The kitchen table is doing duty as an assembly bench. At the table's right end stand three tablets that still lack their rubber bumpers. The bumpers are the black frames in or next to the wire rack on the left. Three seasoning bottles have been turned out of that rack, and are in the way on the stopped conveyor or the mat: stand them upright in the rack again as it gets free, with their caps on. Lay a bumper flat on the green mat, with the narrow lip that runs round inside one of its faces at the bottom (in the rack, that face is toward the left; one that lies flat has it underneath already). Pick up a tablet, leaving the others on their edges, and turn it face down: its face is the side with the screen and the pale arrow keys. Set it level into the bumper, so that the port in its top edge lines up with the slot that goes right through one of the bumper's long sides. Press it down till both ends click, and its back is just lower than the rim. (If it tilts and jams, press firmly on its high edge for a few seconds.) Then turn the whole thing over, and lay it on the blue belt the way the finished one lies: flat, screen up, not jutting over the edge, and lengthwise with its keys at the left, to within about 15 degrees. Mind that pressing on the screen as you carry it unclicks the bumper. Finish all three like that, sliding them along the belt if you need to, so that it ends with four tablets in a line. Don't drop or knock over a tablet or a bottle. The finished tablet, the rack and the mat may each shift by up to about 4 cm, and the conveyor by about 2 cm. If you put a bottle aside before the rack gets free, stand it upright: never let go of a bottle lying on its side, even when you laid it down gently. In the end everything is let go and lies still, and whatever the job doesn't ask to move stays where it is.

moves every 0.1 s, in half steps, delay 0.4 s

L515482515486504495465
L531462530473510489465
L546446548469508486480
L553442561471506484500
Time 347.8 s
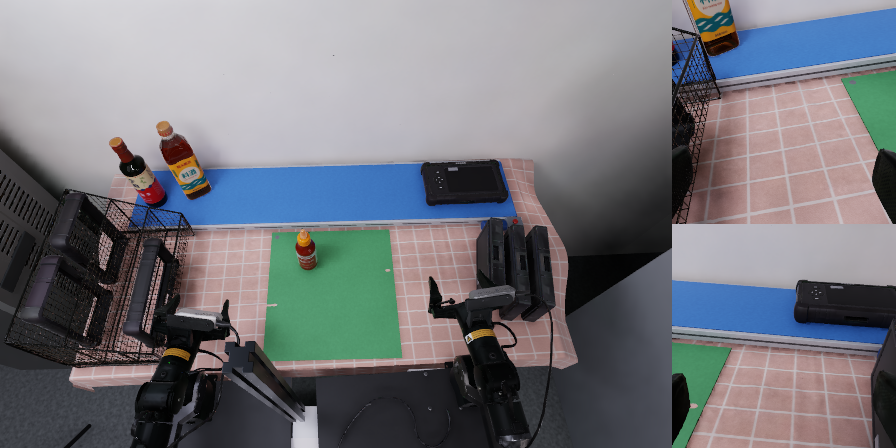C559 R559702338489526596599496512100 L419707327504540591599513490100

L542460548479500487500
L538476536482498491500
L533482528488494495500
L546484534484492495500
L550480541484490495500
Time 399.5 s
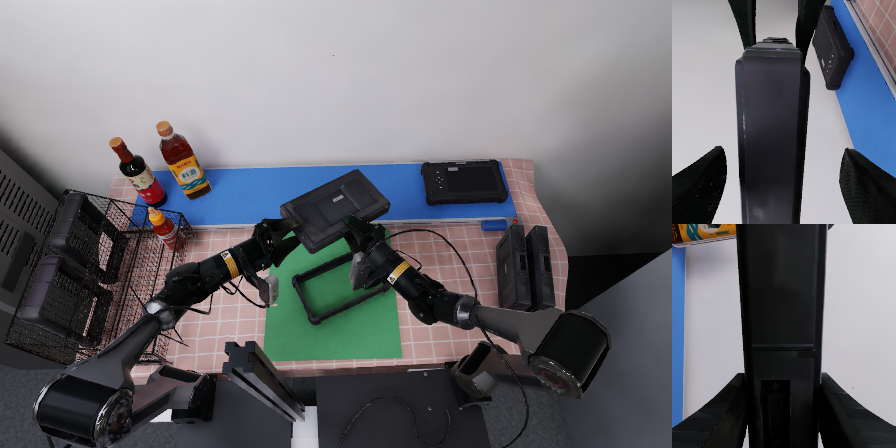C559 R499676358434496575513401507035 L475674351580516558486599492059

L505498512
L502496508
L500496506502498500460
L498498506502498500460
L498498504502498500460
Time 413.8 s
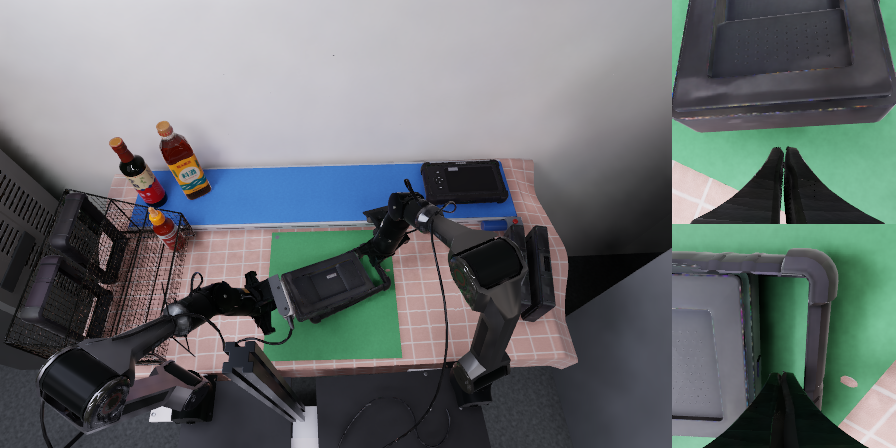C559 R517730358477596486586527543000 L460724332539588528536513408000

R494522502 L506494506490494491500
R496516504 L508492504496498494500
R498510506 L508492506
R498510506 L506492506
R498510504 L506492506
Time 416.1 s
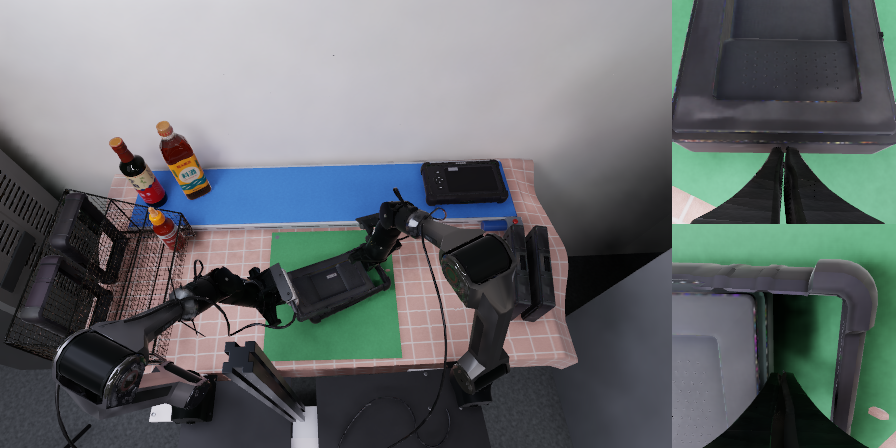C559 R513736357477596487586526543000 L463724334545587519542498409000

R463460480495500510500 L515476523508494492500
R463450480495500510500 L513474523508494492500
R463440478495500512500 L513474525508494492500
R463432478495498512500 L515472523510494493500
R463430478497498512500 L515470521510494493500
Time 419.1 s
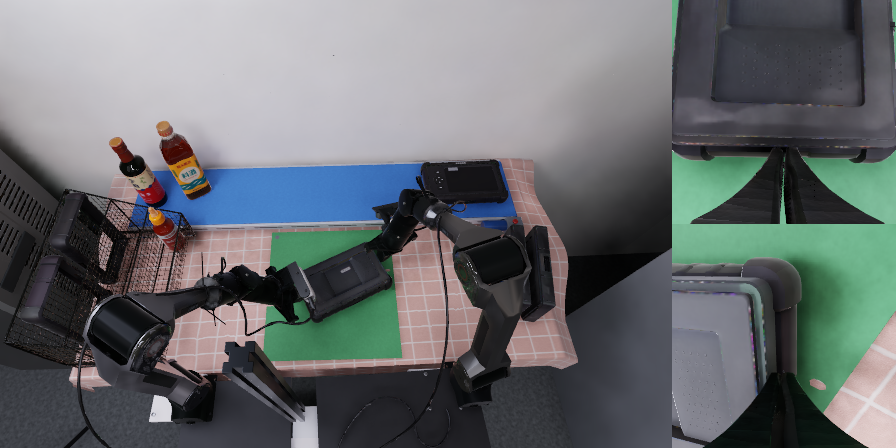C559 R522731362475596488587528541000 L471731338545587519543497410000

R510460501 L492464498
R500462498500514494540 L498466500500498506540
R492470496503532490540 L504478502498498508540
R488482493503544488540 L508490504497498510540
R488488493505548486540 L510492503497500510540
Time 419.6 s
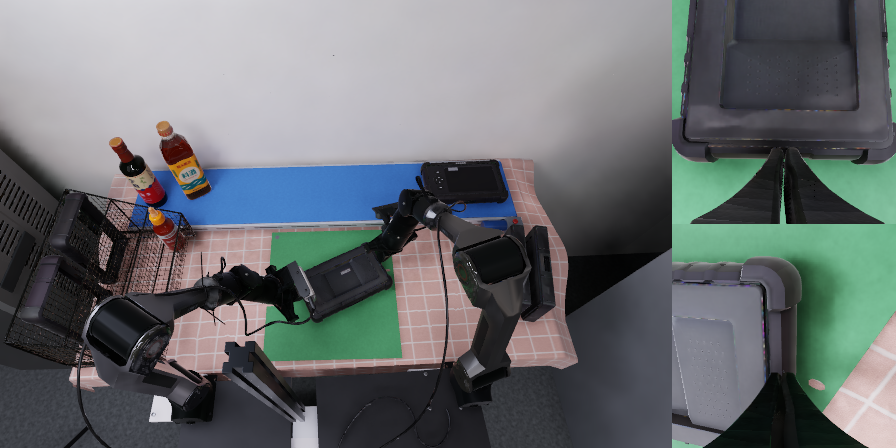C559 R522730361476596488587527542000 L471729338545587520543499410000

R488494495505550486539 L512496503495500512539
R488494495505550486523 L512500503493500512523
R488494497505550486507 L512500505493500514507
R488494495505550486500 L512500505493500516500
R490494495507552486500 L514498507493500518500
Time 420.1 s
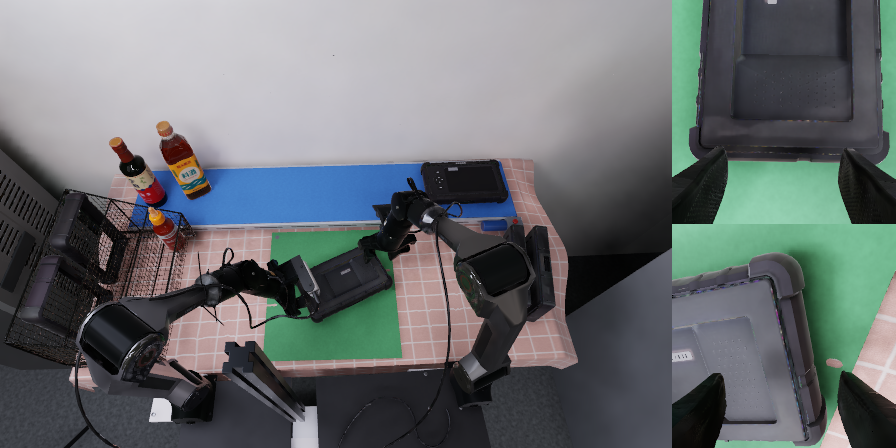C559 R520727359480598493596521520069 L472725339540589519543500410069

R490492497507552486500 L514498507493498518500
R490492497507552486500 L514498507493498518500
R488492497507550486500 L514500505493498518500
R494490502505534490500 L510500505495500512500
R494492502505532490500 L510500505495500512500
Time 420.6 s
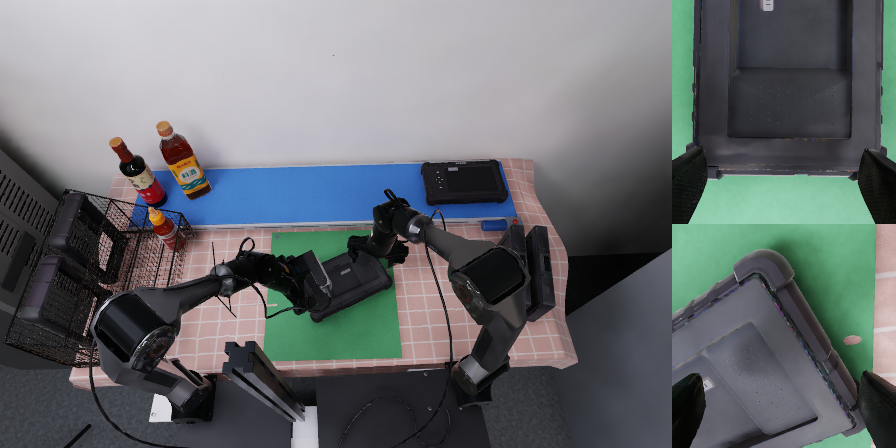C559 R516727357489599499598511486083 L476725340532594514543499410083

R496494500503532488500 L510498505495500512500
R498494500503532490500 L510498505497500512500
R496494498503534488500 L504498502500500508500
R496496498501536488500
R498496498501532488500
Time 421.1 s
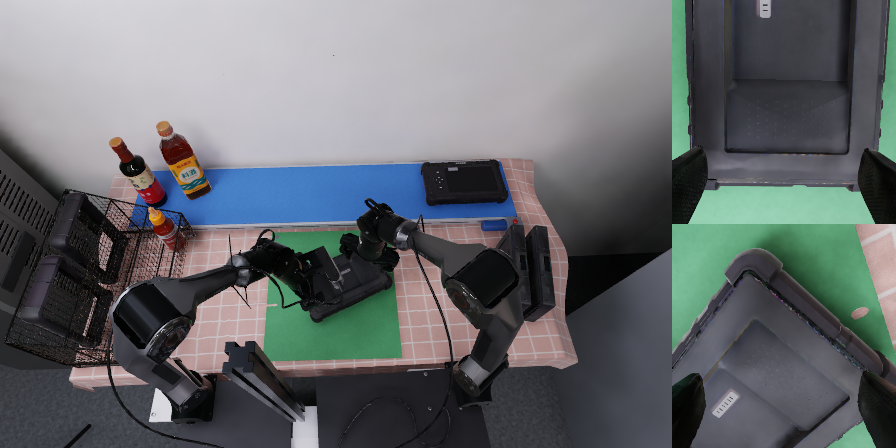C559 R512727356496600505591506458083 L478725342522597509543498410083

R502494500500520492500
R506494502502508494500
R508494504502502494500
R508494504
R508494504
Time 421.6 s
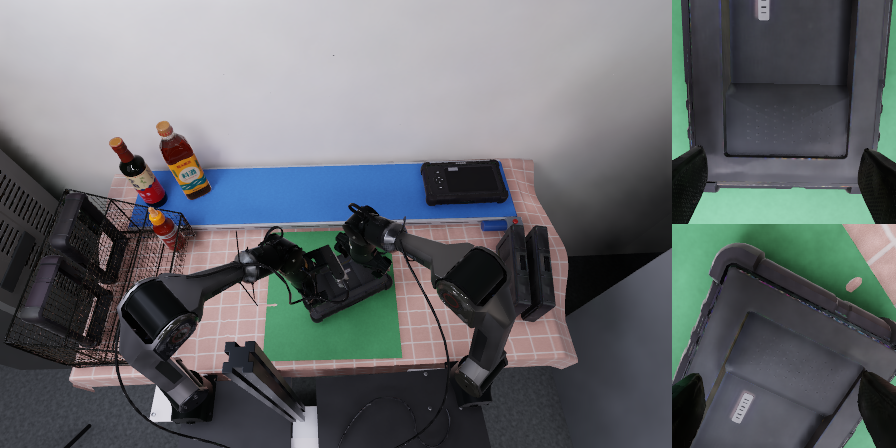C559 R509727355503600505579501439083 L479725342518598507543499410083

R508494504
R506496504
R504498502
hold
hold
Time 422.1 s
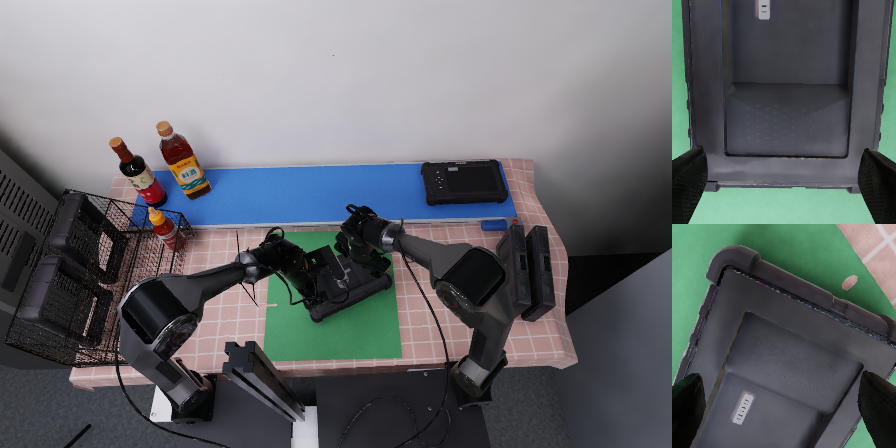C559 R510726355504600506578500437083 L479725342517598507543499410083

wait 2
R504508500 L504510502
R508516500 L506518504
R512524501 L508526504
R514530499 L508530504500500498500
R516534495496500498500 L496536492494500502500
R519538489492500496500 L483542477490500507500
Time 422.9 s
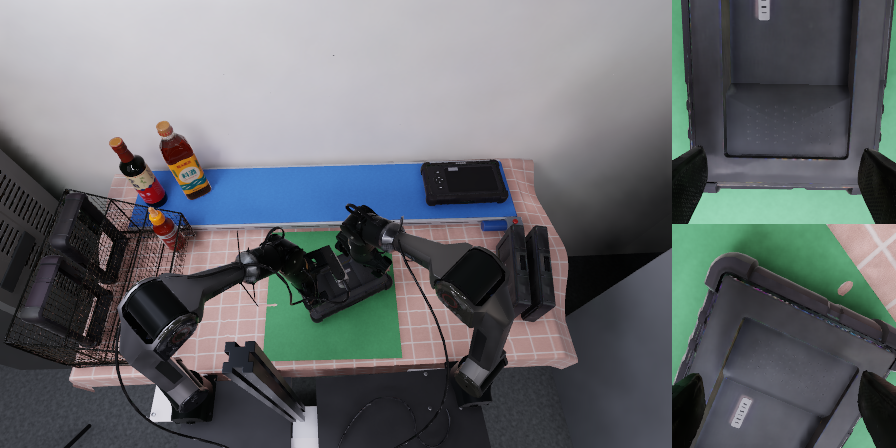C559 R510726355506600506578499437083 L479725342517598508543499410083

R521542483490502493500 L472548466485502513500
R519542479490502495500 L464552460483502515500
R517536481490502495500 L468546464483502513500
R521542475488502493500 L462554458481502517500
R526548471486502491500 L458560454479502519500
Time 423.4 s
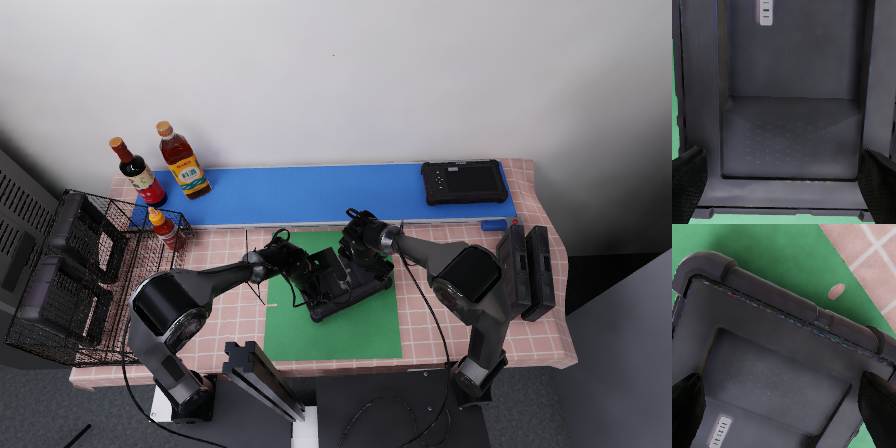C559 R512731354508600504578496437083 L480730343517598508544499410083

R526552469484502491500 L454562452479502519500
R528554467484502491500 L455564450479504519500
R528556465485502489500 L453568447477504521500
R530558466483502489500 L449570445477504523500
R532560462481502489500 L447570443475504523500
R532562460481502487500 L445570441475504523500
R534564460481502487500 L443572439475504525500
R536566458479502487500 L441574437473504525500
R534564458479504487500 L441572437473504525500
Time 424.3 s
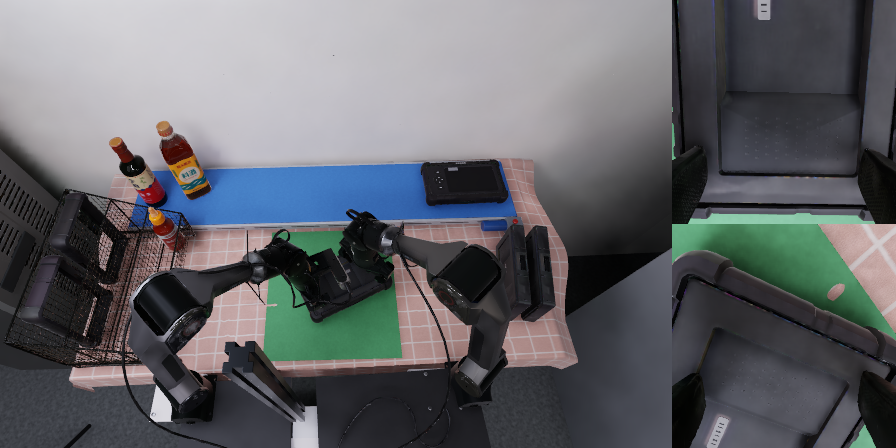C559 R513732354508600504578497437083 L480730342517598507544499410083

R534560460481502487500 L441572437475504525500
R534558460481502487500 L441572437475504525500
R532558460481502487500 L441572437473504525500
R532558462481502487500 L441572437473504525500
R532558462483502489500 L443570437473504525500
R532558462483502489500 L441572437475504525500
R532558462481502487500 L441572437475504525500
R534558460481502487500 L441572437473504525500
R532558462481502487500 L443572437473504525500
R521532475488502491500 L462544456481502517500
R513504491494500498500 L481516477489502509500
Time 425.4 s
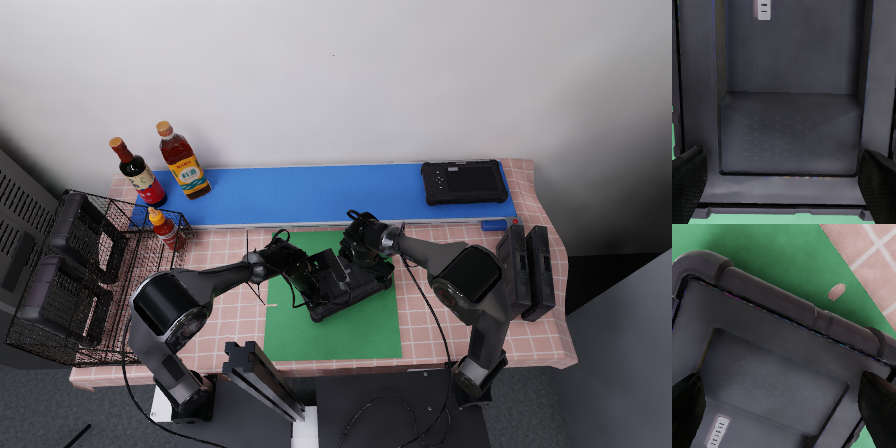C559 R513732354507600504578497437083 L480730342517598507544499410083

R504484502500500500500 L496490492498500502500
R497466512504500502500 L510470505504500494500
R513468515501506518460 L493476486497500482460
R527474517500510534460 L476482469492498468460
R539486512498514546460 L461492450488498459460
R540496508497516550460 L457498442488496455460
R538496506499518550463 L463500440490496453464
R536494506501518550480 L469504442492496454481
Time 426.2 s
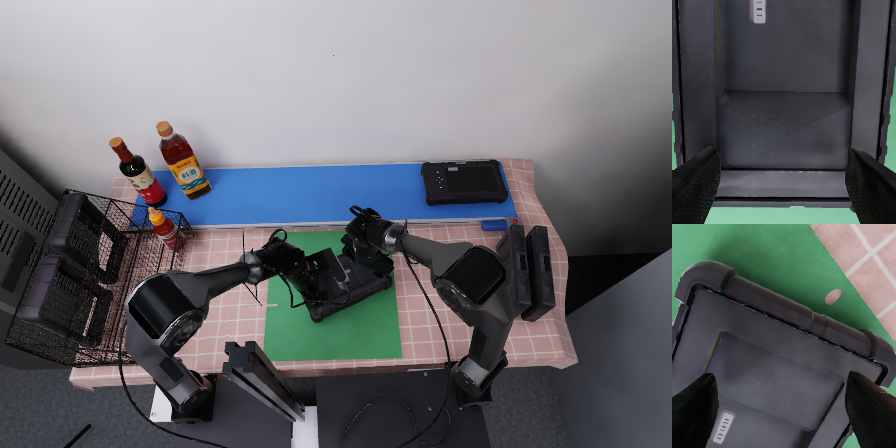C559 R514729355504600504577499436059 L480728341522597506543496410059

R534494506504518546500 L484532461498498468500
R530494506506518542500 L499558480501500480500
R524494505506516534500 L505562490501500490500
R526496503508518536500 L500544496
R532496502508520540500 L498520496
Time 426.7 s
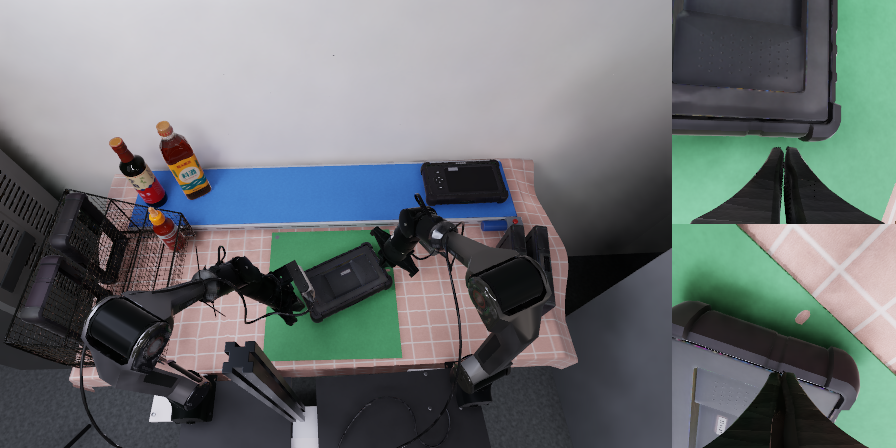C559 R523728356473596501565519426000 L471729330549587500543476413000

R524514503508516530500 L496508494
R512526505507510518500 L496506492
R504532504506506508500 L497506490
R504534502504506504500 L495506490
R506530502502506502500 L496504492
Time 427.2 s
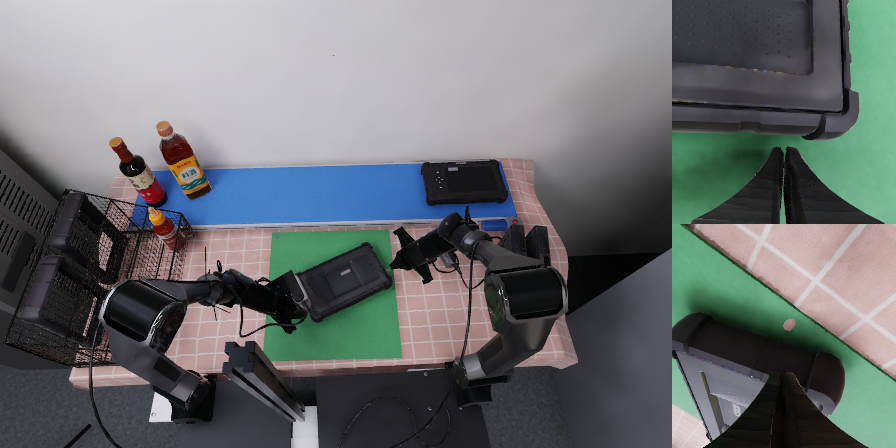C559 R529728355449586507548535420000 L472736329555584501541474413000

R508526502502506502500 L498502496
R508524502502506502500
R508524500502506500500
R508524500502506500500
R508520500502506500500
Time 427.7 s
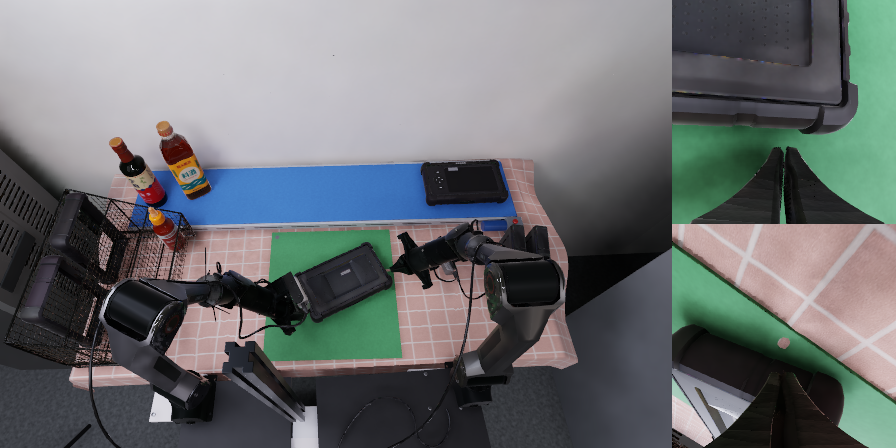C559 R529733355443582509544540420000 L471737328555584501541474413000

R508514500
R508510500
R508508500
R508508500
R508506498
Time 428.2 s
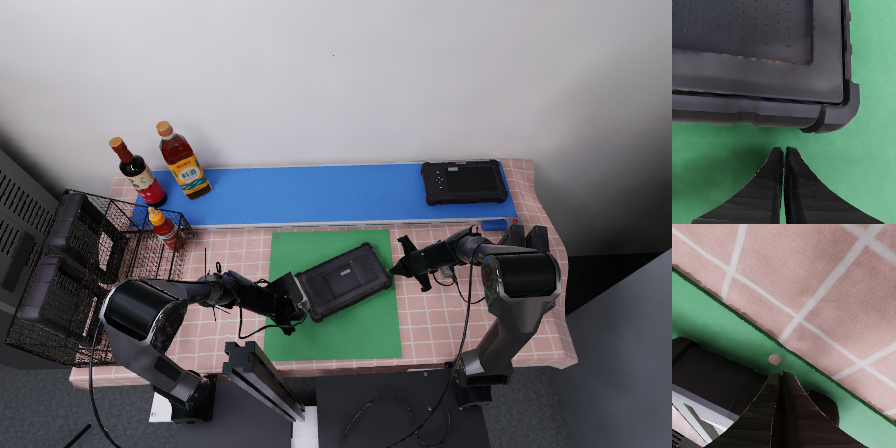C559 R529737355442581511543541420000 L471737328555584501542474413000

R508506498
R506504500
R504502500
hold
hold
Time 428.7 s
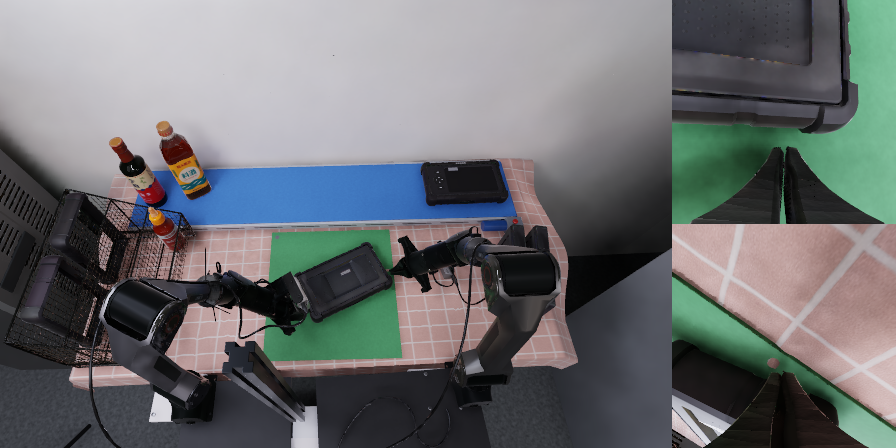C559 R529737355442581511542541419000 L471737328555584500541473413000

hold
hold
R494498500 L506500502
R486498497 L512502507
R480498495 L516502509
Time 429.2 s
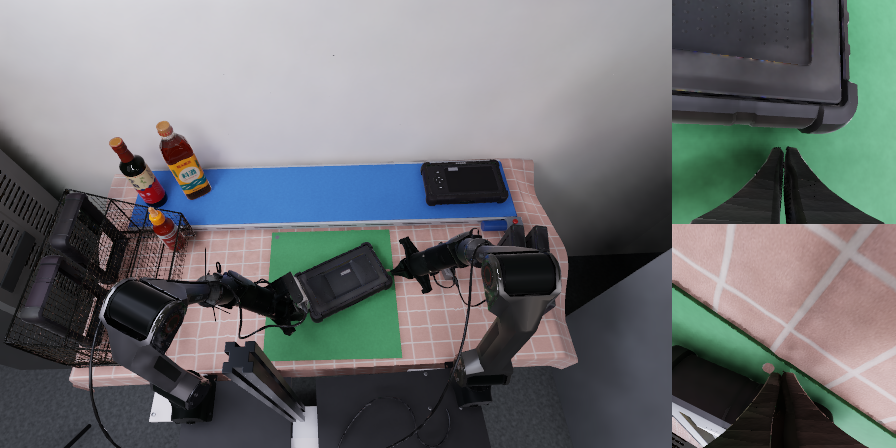C559 R530738355443581512541541419000 L471737328555584500541473413000

R478498495 L521498515
R475494487496498504500 L523490521502498498500
R473490479494494508500 L523484523504496494500
R470488468491490510500 L523480523504496494500
R464484462489488513500 L523476523504496492500
R460484458489486515500 L529470528507496490500
R455482450487484517500 L532466532509496486500
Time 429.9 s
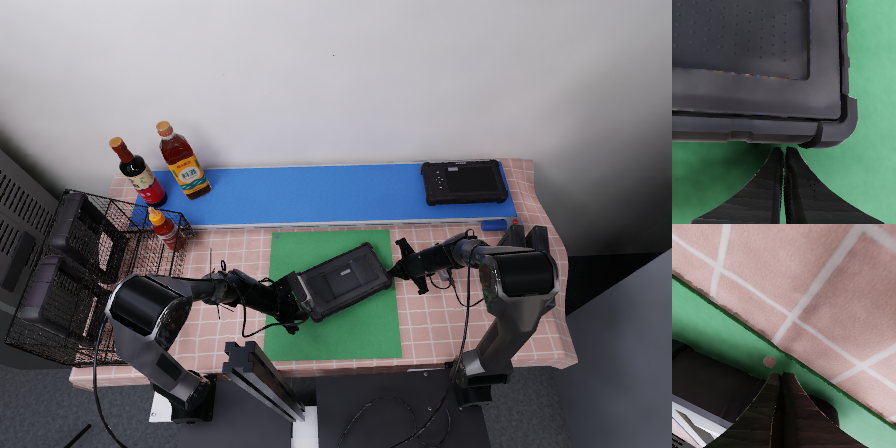C559 R527738354443581511541541419000 L474738329555583499541472413000

R463470436487484517500 L539454516509496488500
R474456421485484517500 L546440500509496488500
R481446409485484517500 L551430489509494488500
R481442403485482517500 L553424481509494488500
R481442399485482517500 L551422481511494491500
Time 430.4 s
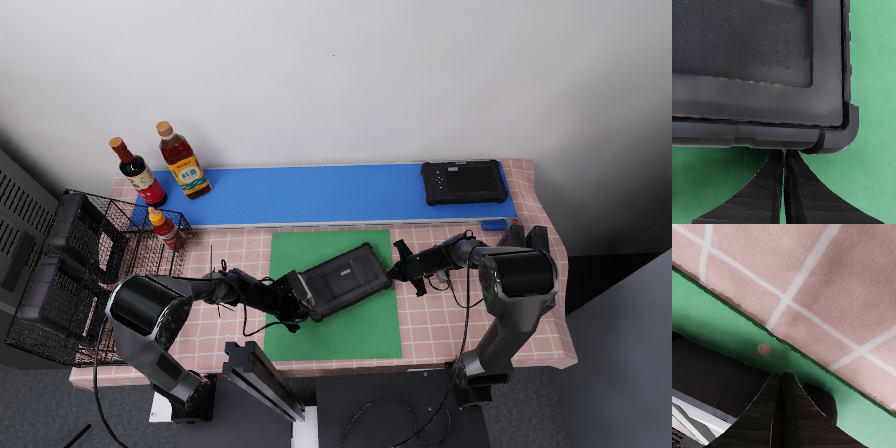C559 R526738353441581510541540418000 L474737329555583500542471414000

R483444399483482517500 L551422481511494491500
R476442415483482517500 L542420500511494489500
R468442430481482515500 L533418518513492489500
R465440442483484515500 L531412530515492487500
R464438452485484513500 L532404534515492485500
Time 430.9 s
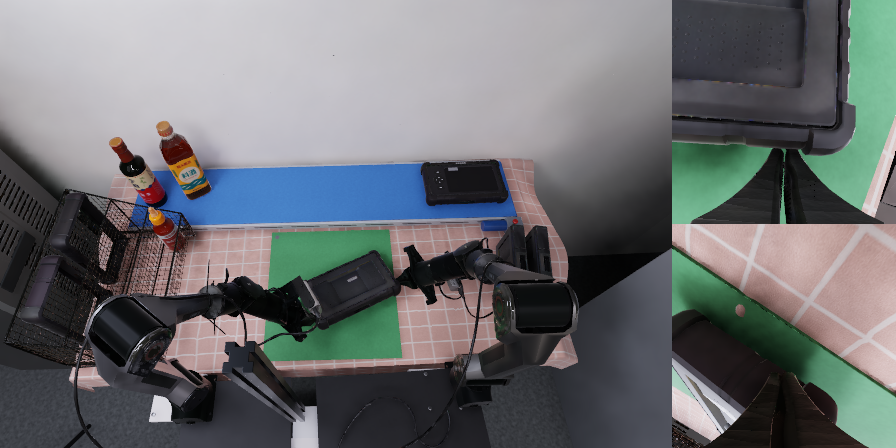C559 R531730345442580512539541418000 L478731322555584502544473414000

R455442476485482513500 L523410551515494485500
R446448493485482513500 L514416569513496487500
R438452507487482511500 L504424582513496487500
R433458511485484511500 L499428588515496487500
R434470507483484511500 L495442588515494489500
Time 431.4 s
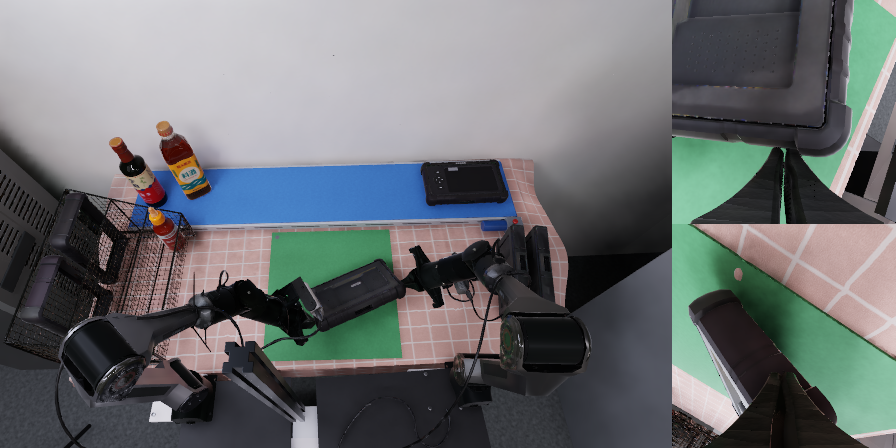C559 R532722342441580511539540417000 L479723319554584503546473415000

R436482501483484511500 L498456584514496491500
R438490495484484509500 L500464576514496493500
R447496481484484509500 L507470564516496493500
R449500475482484509500 L509474561516494495500
R449502473482484507500 L509476557514494495500
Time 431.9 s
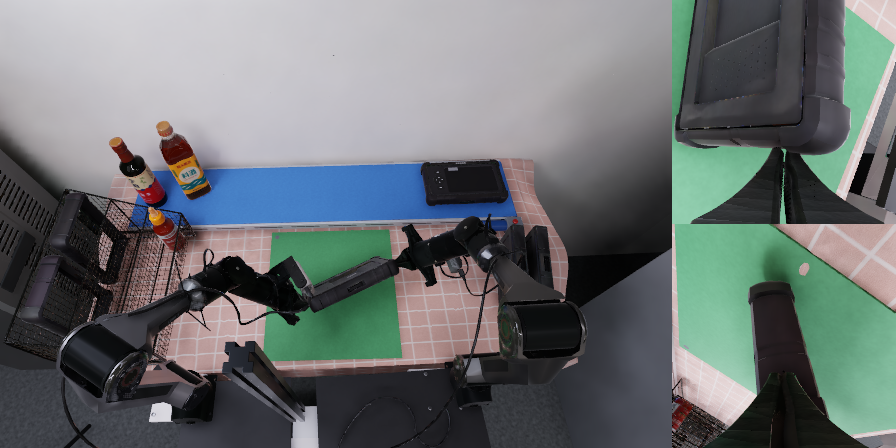C559 R527715352441580512540541418000 L475716328557582500544470416000

R449502473484486507500 L509476557514494495500
R449504471484486507500 L511478555514494495500
R452504467484484507500 L511478551512494495500
R452504467482484507500 L511480551512494495500
R452506467482484507500 L511480551512496495500
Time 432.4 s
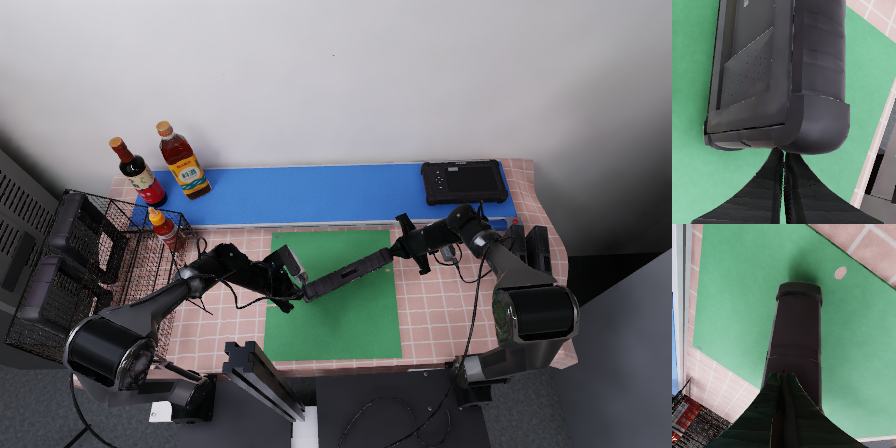C559 R524714358441580511540542418000 L473715333557582500544470415000

R452506463482484507500 L513480549514496495500
R454506458484484507500 L516480543512496495500
R458506454482484507500 L518480537512496495500
R458506452482484507500 L518478535512494495500
R459504450482484507500 L520478535512494495500
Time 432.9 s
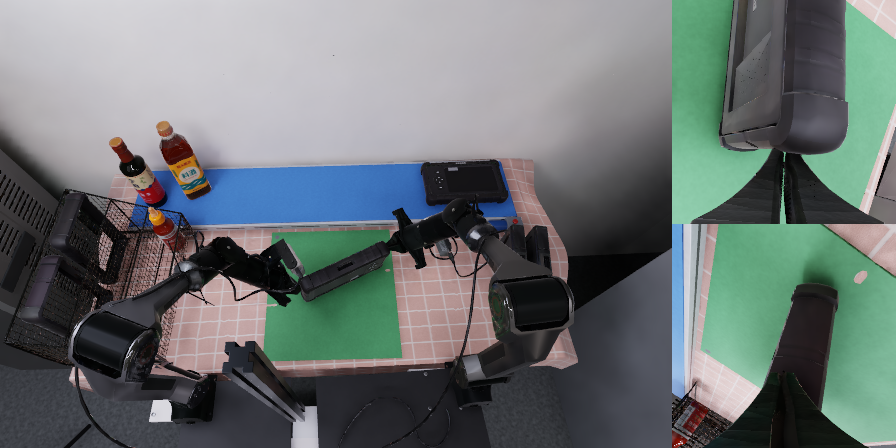C559 R523714361441580512539541418000 L471715337557582500544470415000

R459504450482484507500 L520480535512494495500
R459504450482484507500 L520480533512494495500
R459504450482482507500 L520478535512494495500
R459504450482482507500 L520480535512494495500
R456504456482482507500 L516480539512496495500
R452504461482482507500 L514480545512496495500
R450504465482482507500 L511480549512496495500
R450504465482484507500 L511478549512496495500
R463504472486486503500 L508484536510498497500
R477504479490488501500 L505488524508500498500
